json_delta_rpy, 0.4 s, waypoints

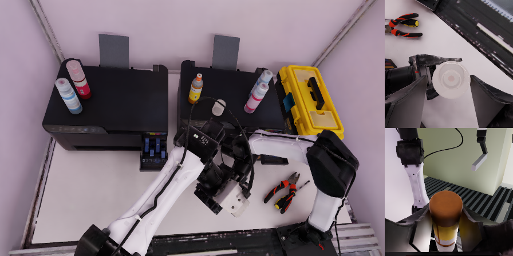R 134 -5 148, -69 66 -29, -70 -71 6, 35. L 141 5 223, -53 -60 -60, -57 77 -28, 59. Camera 36 211 821, 46 -22 -86, -20 -97 15

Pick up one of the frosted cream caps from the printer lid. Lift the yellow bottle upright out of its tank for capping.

{"right": {"position": {"x": 1.2, "y": 0.8, "z": -2.1}, "rotation": {"roll": -0.7, "pitch": 0.9, "yaw": -0.5}, "grip": 0.00}, "left": {"position": {"x": 4.2, "y": -7.5, "z": 15.8}, "rotation": {"roll": -3.1, "pitch": 7.0, "yaw": 23.0}, "grip": 0.68}}
